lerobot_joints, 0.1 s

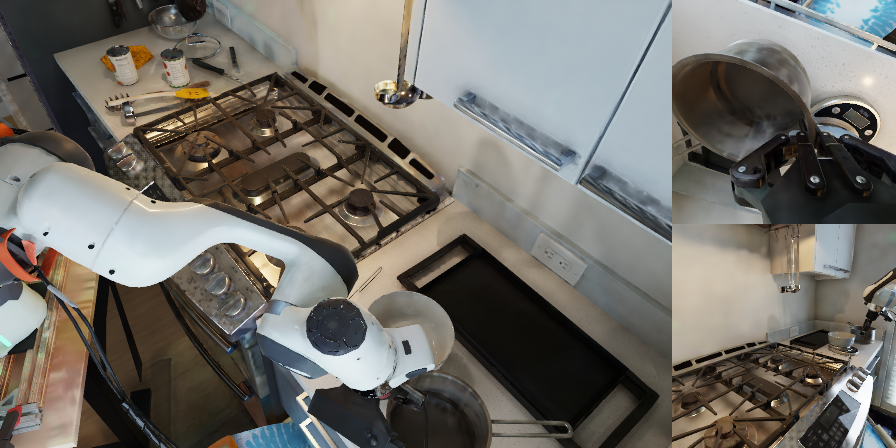R joints -37 52 11 -69 10 137 -82, 739 -371 123, 35 8 -93, -66 73 -19, 10. Camera 556 -677 940, 15 65 -74, 98 -21 1
{"j1.pos": -36.9, "j2.pos": 52.3, "j3.pos": 10.8, "j4.pos": -69.5, "j5.pos": 10.1, "j6.pos": 136.8, "j7.pos": -81.7, "grip.pos": 12}

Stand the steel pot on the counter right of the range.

{"j1.pos": -37.5, "j2.pos": 54.8, "j3.pos": 12.1, "j4.pos": -68.4, "j5.pos": 11.3, "j6.pos": 139.7, "j7.pos": -83.1, "grip.pos": 0}
